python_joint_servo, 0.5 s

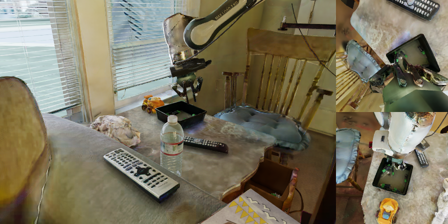R joints -32 68 41 -79 -55 113 77, 648 -51 104, -22 -16 -96, 74 62 -27, 28. Camera 222 786 449, 50 -77 -40, -83 -55 2
arm.servo_j([-0.550, 1.189, 0.719, -1.381, -0.969, 1.969, 1.342])
arm.gripper.move(0.028)

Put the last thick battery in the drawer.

arm.servo_j([-0.488, 1.335, 0.692, -1.161, -0.935, 1.891, 1.291])
